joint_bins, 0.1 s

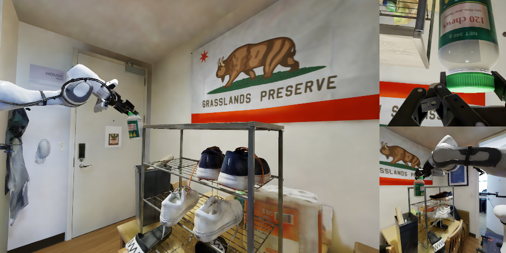R joints 115 54 -111 -97 49 135 -4, 591 384 689, 84 7 -54, -13 99 -8, 63. Camera 257 -506 601, 66 75 3, 75 -66 2

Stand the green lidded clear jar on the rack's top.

130 122 120 137 122 115 128 65
